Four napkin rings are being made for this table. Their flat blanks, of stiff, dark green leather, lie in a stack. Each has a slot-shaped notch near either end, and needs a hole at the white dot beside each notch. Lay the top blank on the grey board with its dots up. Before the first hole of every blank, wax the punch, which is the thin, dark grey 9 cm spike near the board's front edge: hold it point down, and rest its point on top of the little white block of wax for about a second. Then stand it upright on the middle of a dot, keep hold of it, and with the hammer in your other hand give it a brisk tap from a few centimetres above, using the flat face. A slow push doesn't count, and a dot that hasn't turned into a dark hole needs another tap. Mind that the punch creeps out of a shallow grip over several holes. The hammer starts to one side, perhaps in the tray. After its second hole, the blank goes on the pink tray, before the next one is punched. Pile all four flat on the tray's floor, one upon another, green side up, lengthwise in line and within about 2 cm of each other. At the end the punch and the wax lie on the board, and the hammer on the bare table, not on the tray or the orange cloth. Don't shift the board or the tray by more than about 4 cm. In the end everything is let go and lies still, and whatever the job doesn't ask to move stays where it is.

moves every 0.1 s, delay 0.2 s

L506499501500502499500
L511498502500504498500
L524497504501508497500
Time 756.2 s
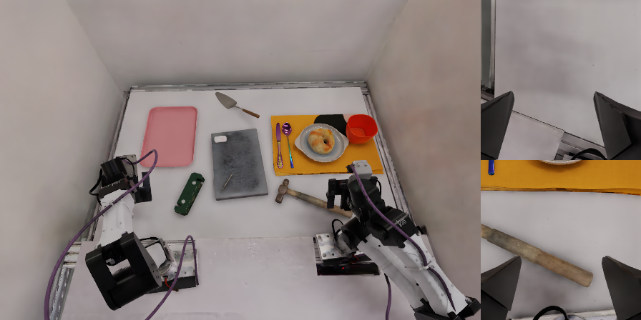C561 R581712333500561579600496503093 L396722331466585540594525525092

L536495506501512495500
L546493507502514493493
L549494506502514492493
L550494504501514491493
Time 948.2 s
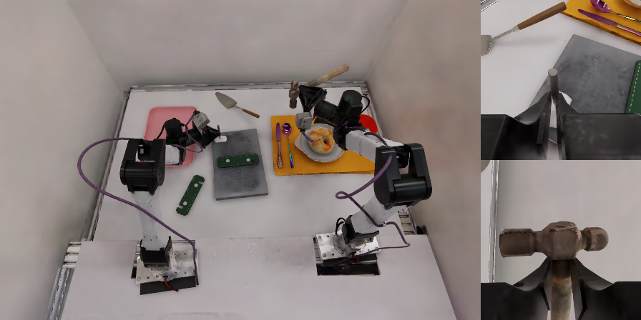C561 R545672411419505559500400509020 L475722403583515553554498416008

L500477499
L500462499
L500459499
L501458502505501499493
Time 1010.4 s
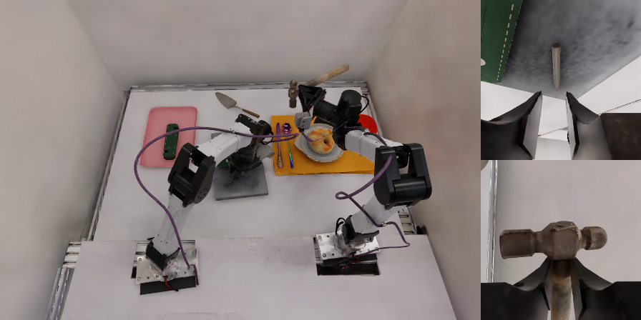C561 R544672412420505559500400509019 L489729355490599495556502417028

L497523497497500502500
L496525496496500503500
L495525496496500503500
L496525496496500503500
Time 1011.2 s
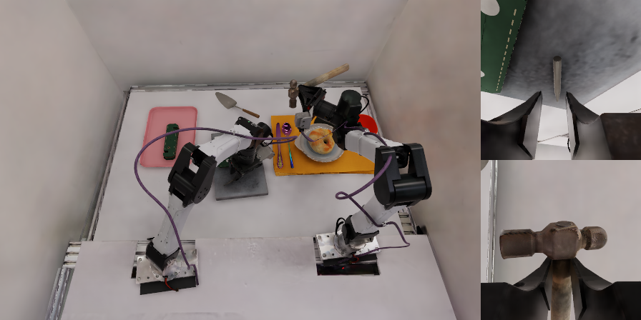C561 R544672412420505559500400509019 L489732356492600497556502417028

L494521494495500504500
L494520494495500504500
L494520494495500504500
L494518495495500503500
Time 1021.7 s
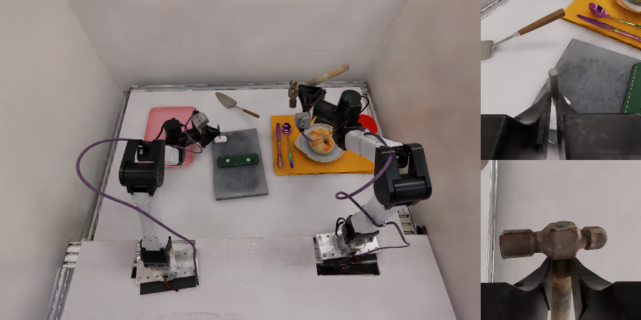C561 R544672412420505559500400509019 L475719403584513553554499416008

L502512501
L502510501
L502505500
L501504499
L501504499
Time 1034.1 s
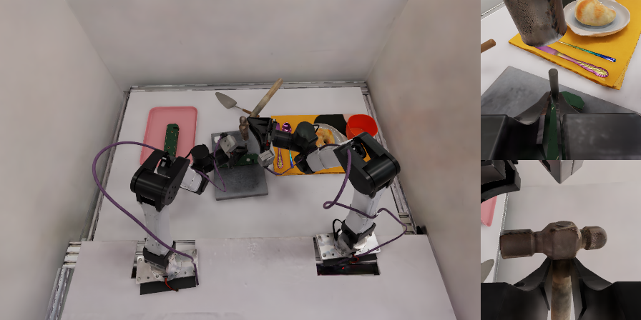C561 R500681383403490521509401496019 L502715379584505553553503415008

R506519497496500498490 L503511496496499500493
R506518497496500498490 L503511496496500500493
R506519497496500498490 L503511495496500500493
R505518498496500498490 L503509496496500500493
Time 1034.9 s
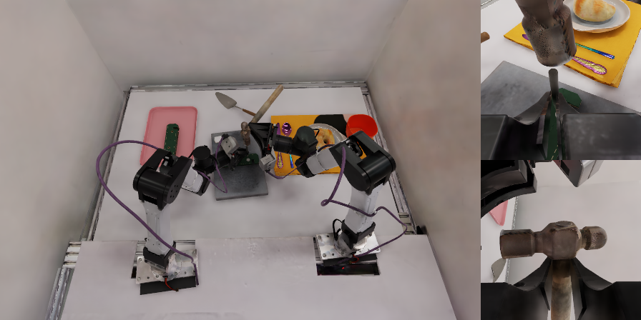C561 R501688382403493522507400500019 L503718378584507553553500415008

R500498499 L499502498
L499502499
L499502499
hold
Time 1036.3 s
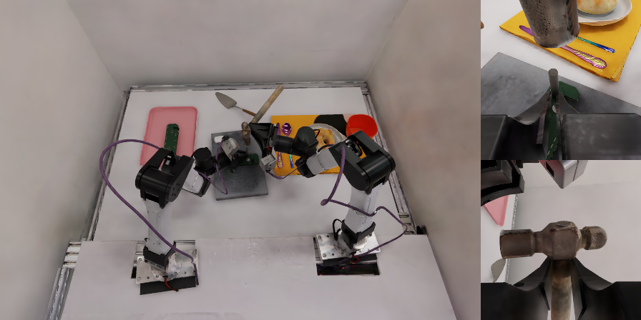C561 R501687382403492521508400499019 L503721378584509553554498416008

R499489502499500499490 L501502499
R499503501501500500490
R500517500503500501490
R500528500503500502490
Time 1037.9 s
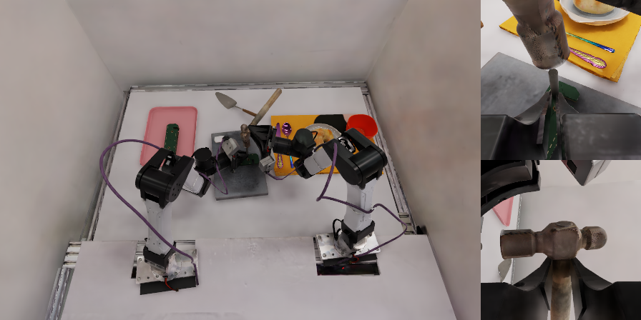C561 R501690383402493521507400500019 L503721377584510554554498416008

R500449501 L501459501
R500460500 L501468502
R493474499 L499480502501500500493
R486482499497501498490 L498483503501500501493
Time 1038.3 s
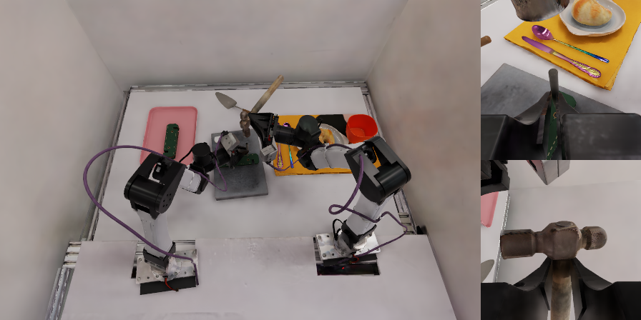C561 R501674383402492521508400499019 L503712377584509554554498416008

R473485497 L489479504504500500493
R462484495 L480475506507500498493
R454486493503501500490 L468482506508500498493
R453493496 L458492505507500498493
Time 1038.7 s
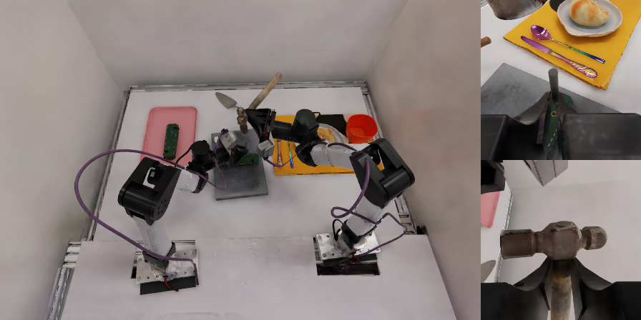C561 R497671384402495521506400503019 L503709376584511553554498416008

R463507501501503498490 L456496502507501499493
R475513504501504498490 L463492501509502498493
R487509505501504499490 L475488500509504498493
R493507504503504500490 L484490499509504498493
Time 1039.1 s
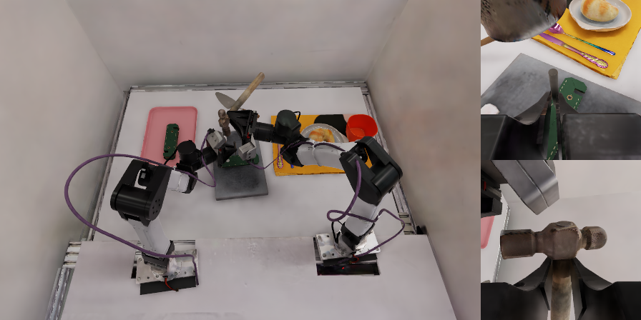C561 R482672381402496518505400504019 L489710377582510556556498417008

R496502503505503502490 L489493500508504499493
R497501501506502502490 L491497500507503499493
R497499498506501503490 L491500501506502499493
R498497496506501503490 L492505502504501499493
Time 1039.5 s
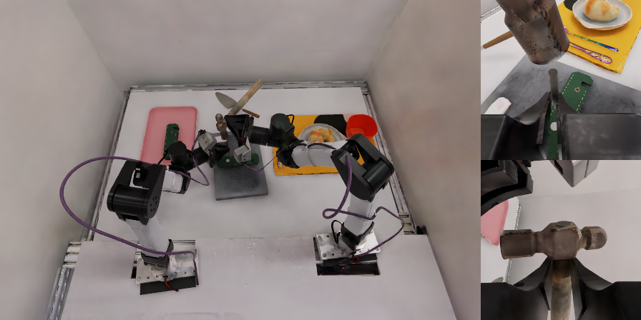C561 R481678382402499521502400506019 L486708377584507554554501416008

R498495496506501503490 L494509502503500500493
R499497495505501503490 L495510502
R499500494505501502490 L495509502
R499501494504500501490 L495508503503500500493
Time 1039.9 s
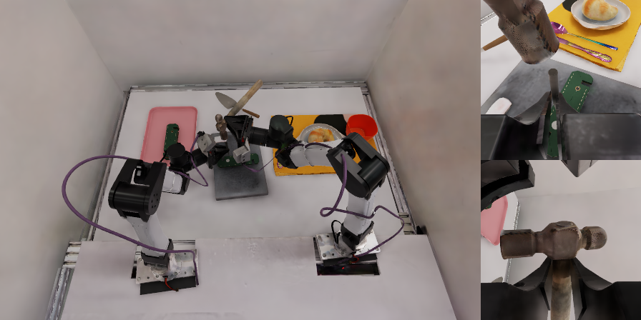C561 R481679383402498522503400505019 L485710376584505554554502416008

R499500494504500501490 L495508503503500500493
R499498494504500501490 L495505503503500500493
R499497494504500501490 L495503502503500500493
R499497494504500501490 L495501502503500500493
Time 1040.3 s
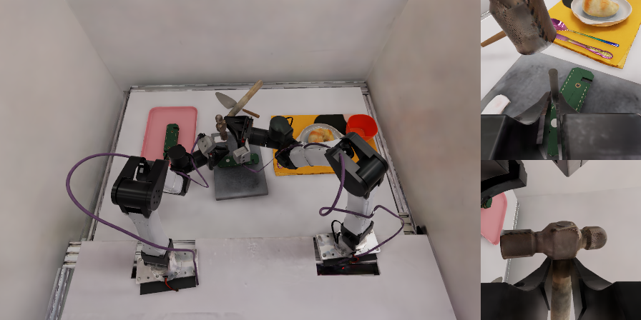C561 R481680383402497522504400504019 L485712376584506553553502416008

R499497494503500501490 L495501502
R499497496 L495502502
R500497498 L495502502
R501497500 L495502502
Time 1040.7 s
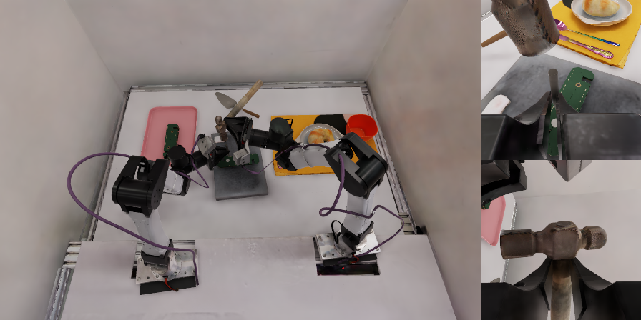C561 R481680382402496521504400502019 L485712376584505553553503415008

R501498501 L496501501
hold
hold
hold
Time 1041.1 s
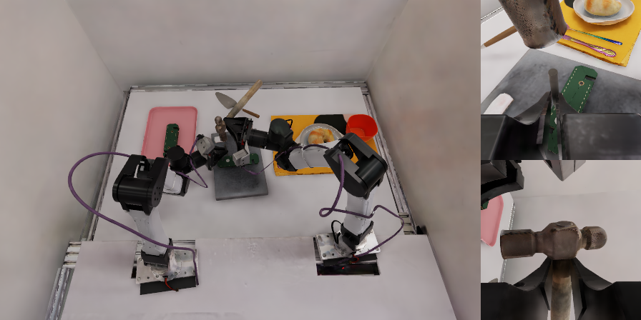C561 R480679382402496522505400501019 L484713377584504554554504416008

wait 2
R500504500 L499506501498500500493
R500509500 L499511503497500500493
R500513500501500501490 L499513502496500500493
R500517500 L499509502497500500493
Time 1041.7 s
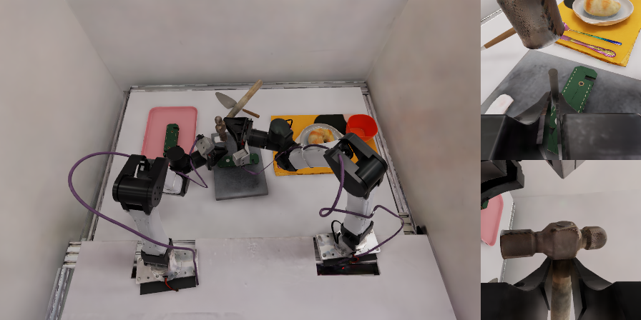C561 R481679382403495522505400501019 L484713377585504553553504415008

R499519500 L500503503
R499517500 L500500503
R499512500501500501490 L500501503499500500493
R499510500 L500500503
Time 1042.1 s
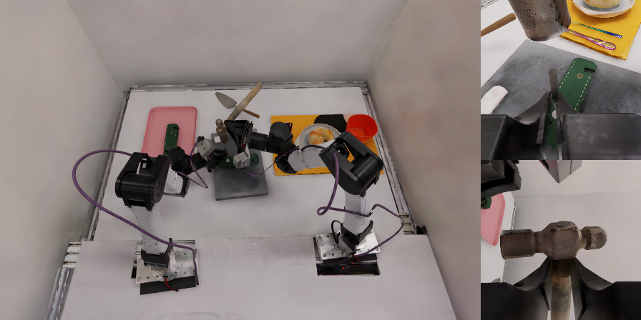C561 R481683381403495522505400500019 L483717376584507553553501415008

R499511500 L500500503
R499511500 L500500503
R499509500 L500500503
R499506500 L500499503
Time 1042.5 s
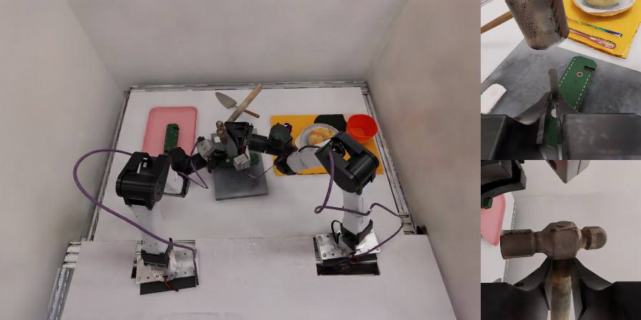C561 R481685381403494522506400499019 L483718376584507553553500415008

R499505500 L500498503
R499506500 L500498503
R499507500 L500498503
R499506500 L500498503
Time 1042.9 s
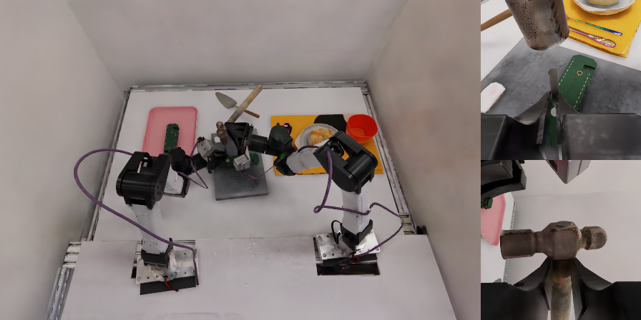C561 R481686381403493522507400499019 L483719376584508553553500415008

R499503500 L500498502
hold
hold
hold
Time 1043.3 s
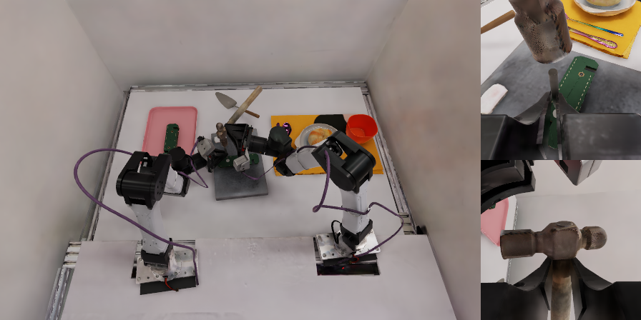C561 R481688381403494522506400499019 L483718377584507553553501415008

L500502500498500500493
R499499502 L500505501
L500507500
L500509499496500500493
L500509498496500500493
L500507498497500500493
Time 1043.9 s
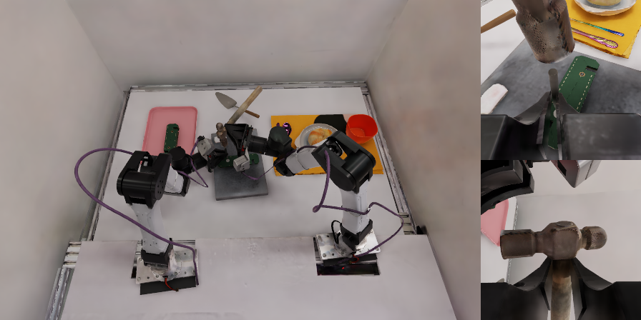C561 R481688381403494522506400499019 L483719377585508553553500415008

L500507498
L500506499
R499493501 L500503499
R499488502
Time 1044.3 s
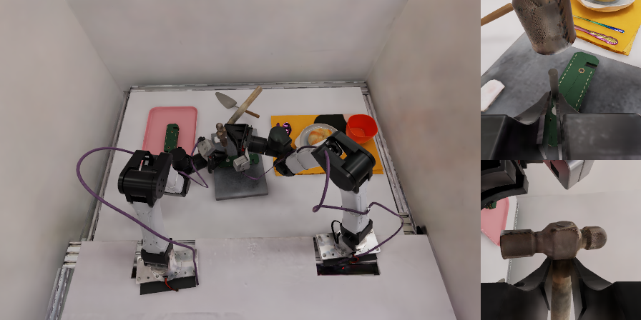C561 R481688382403494522506400500019 L483721377585509553553498415008

R500502501501500501490
R500516500503500502490
R501529499504500504490
R502541499504500504490
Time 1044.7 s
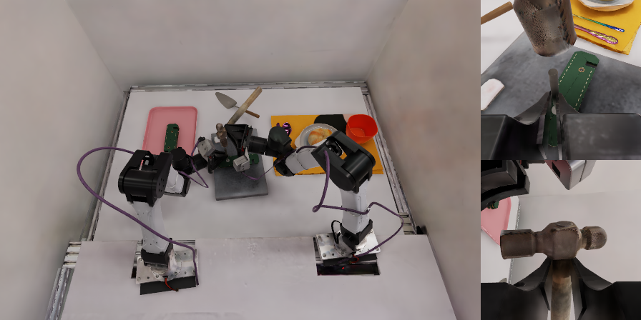C561 R480689382403494522506400500019 L483721377585509553553498415008

R503537497504500504490
R504526496505500504490
R503511497499500499490 L500497499
R501497499495500495490 L500493499
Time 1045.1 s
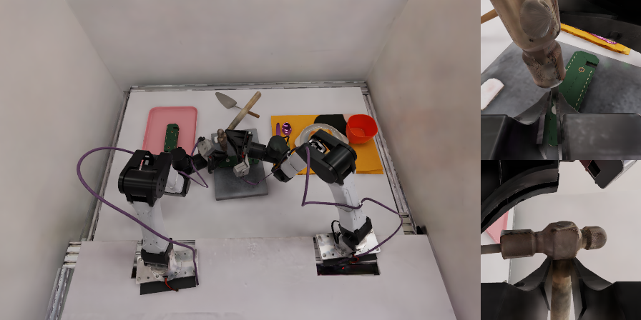C561 R480696382403487521512401493019 L483721377584509553553498415008

R500483501491500492490 L500489499
R500484501491500493490 L500490499
R501469500493500494490 L500490499
R501459499495500496490 L500490500
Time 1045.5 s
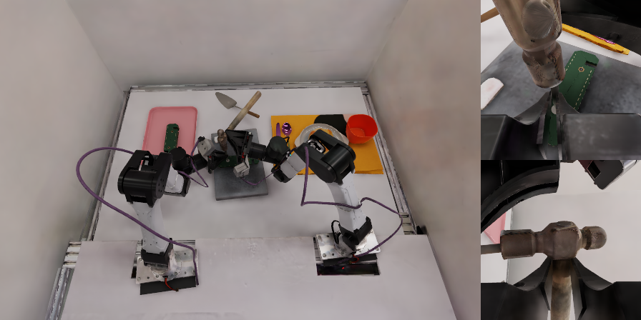C561 R480696382403488521511401494019 L483721377584510553553497415008

R501456500495500496490 L500490500
R501440500497500498490 L500475500
R500429500 L500460501
R506442502500501501490 L501459501
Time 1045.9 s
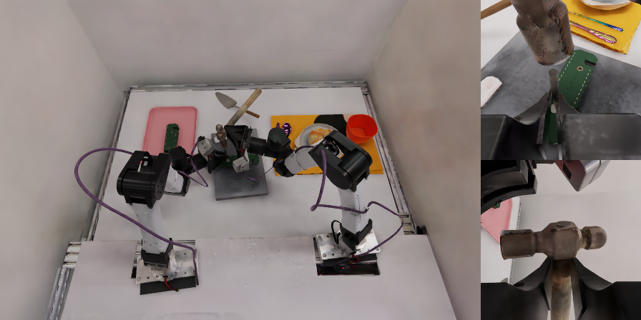C561 R480689382403495522505400500019 L483721376584511552553496415008

R513459503500502501490 L501468501
R526479508499504500490 L501482500
R535493514497506499490 L500488498496500502493
R546494518497508499490 L502487496495500506493
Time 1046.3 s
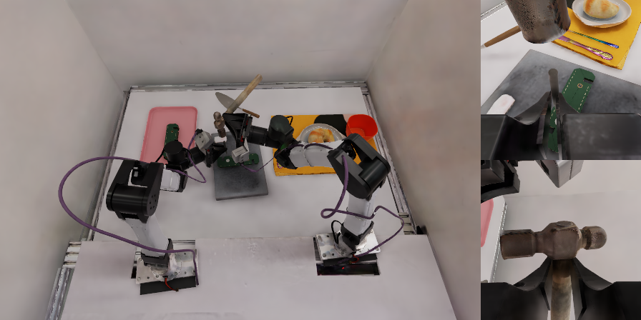C561 R480674382403493522506400498019 L483709377584508553553499415008

R551491516499508500490 L503486495494500510493
R550486512500507501490 L504495492492499516493
R547484510501506502490 L507508487488499521493
R546485508501505502490 L509519482484500525493
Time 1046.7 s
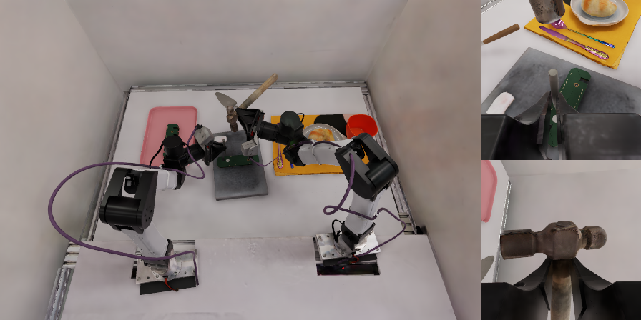C561 R492676390405497532504400501019 L483705376584514553553497416008

R545486508501505502490 L507523481483499527493
R545487507501505502490 L504524480483499529493
R545485507501505502490 L501524479483499529493
R545484507501504503490 L500522478483499529493
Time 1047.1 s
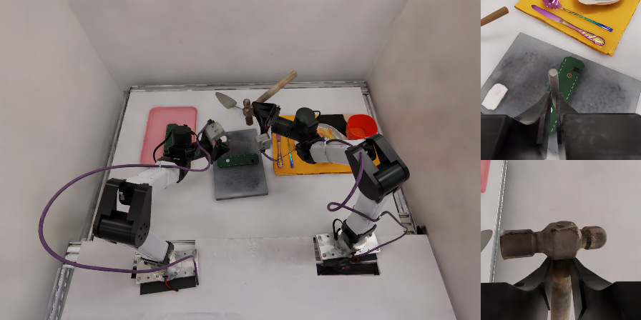C561 R506676397409497541503400501019 L486705373580536549553497415008

R545484507501504503490 L499520478484499529493
R544486507501504503490 L499521478484499529493
R543487506501504502490 L498524477483500530493
R542487505502504502490 L497528477482500530493
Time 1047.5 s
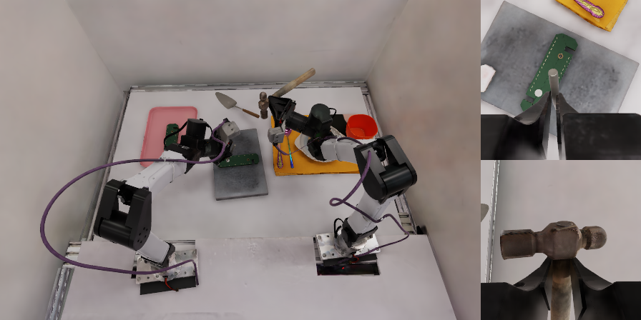C561 R520675403413497549504400501019 L488708369568559542554498416008

R542486505502504502490 L495528478482500531493
R542486505502505502490 L494527479483500530493
R541486505502505502490 L493526480483500530493
R533486502502503502490 L491525481483500530493
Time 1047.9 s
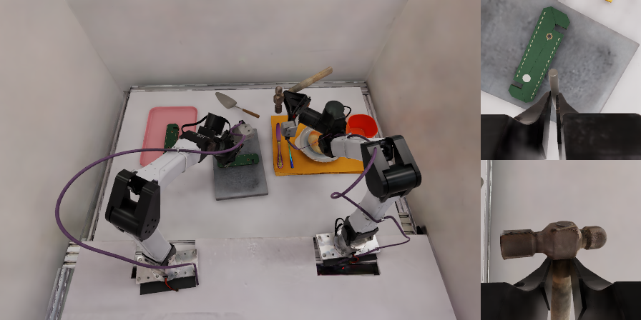C561 R533675409417497556504400501019 L490712365552580531554498416008

R525486499502501502490 L491524481483500530493
R513487495 L491523480483500530493
R505487493502498501490 L491522478483499530493
R501487492502497501490 L490521477483499530493
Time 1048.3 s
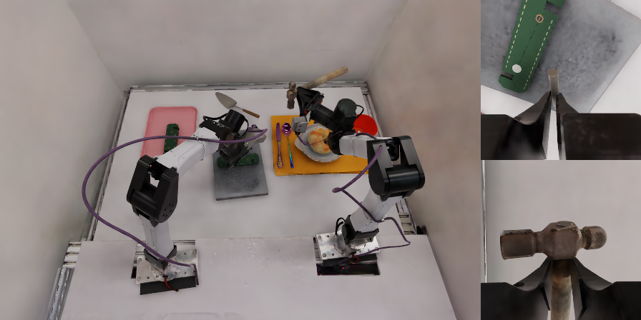C561 R544675413421497562505400501019 L491718363531593518553499415008

R500488492502497501490 L489520477483499530493
R501487493502498501490 L488519478485500526493
R501488493 L487519479488500523493
R502488494 L486519480491500517493
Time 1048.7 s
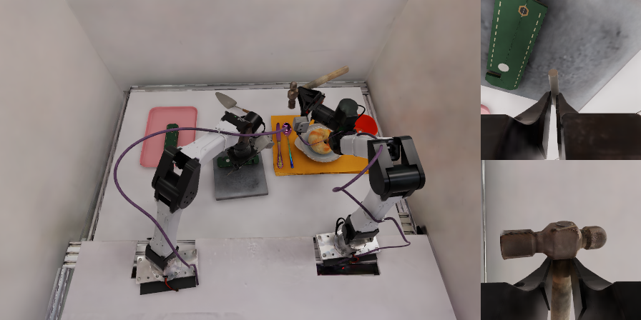C561 R544675413421496561505400500019 L492724361510599505554499416008

R502489495 L489517484494500512493
R501495497 L492514489496500508493
L493515490497501507493
R500506500 L493517490497501507493
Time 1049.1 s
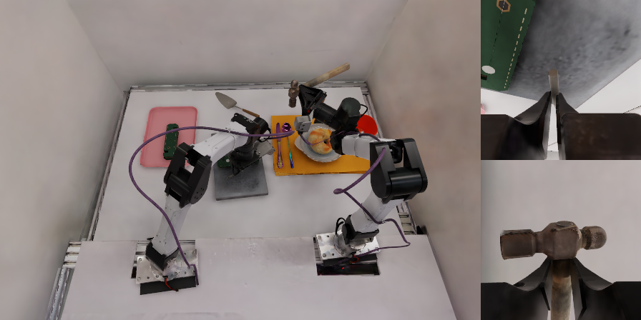C561 R545671411420494560506400498019 L490728358499600499554500416008

R500507501 L493519490497501507493
R500506501 L494520490497501506493
R500505501 L495517490497501506493
R500505501 L495517490498501506493
